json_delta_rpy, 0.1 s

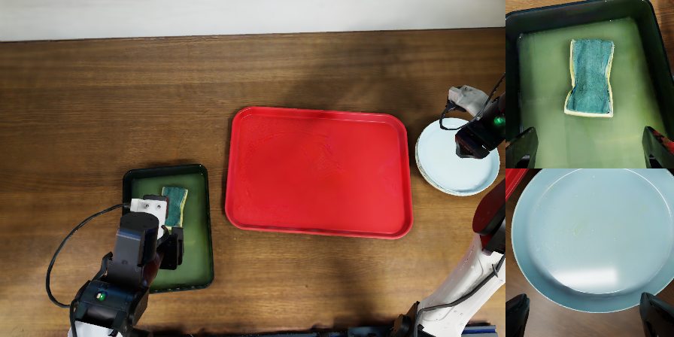R 378 -431 121, -1 0 -100, 62 -78 -1, 71. L 225 206 108, 63 -5 -78, -9 -100 -1, 67. Camera 36 37 898, 36 -2 -93, -4 -100 0

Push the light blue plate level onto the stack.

{"done": true}
